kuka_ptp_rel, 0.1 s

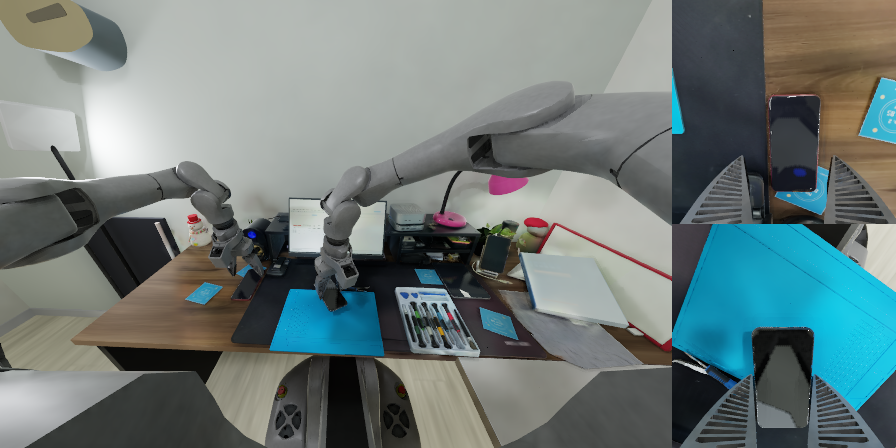R joints 24 -13 -123 -92 -21 34 44, 237 42 72, 19 9 -98, -46 89 0, 64. L joints 2 57 85 -71 55 -71 -39, 333 359 67, 20 -1 -98, 4 100 0, 97. Base. Camera -241 23 573, 89 0 -46, 0 -100 0

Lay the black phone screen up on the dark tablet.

R: PTP_REL {A1 0.08, A2 -0.01, A3 0.04, A4 0.01, A5 0.10, A6 0.16, A7 0.06}
R: GRIP(23.1)
L: GRIP(98.3)
